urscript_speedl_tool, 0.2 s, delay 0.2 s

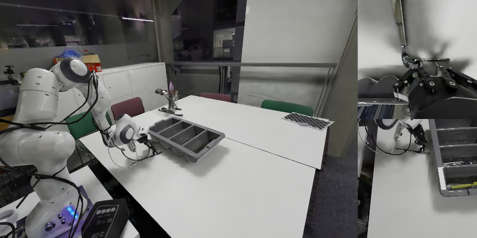R -230 636 899, 41 87 27, -57 2 82, 35. Camera 650, -3 42 91, 100 7 0

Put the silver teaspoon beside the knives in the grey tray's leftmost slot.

speedl(in_tool([0.021, 0.002, -0.015, 0.00, 0.02, 0.00]), a=5)
rq_move(152)
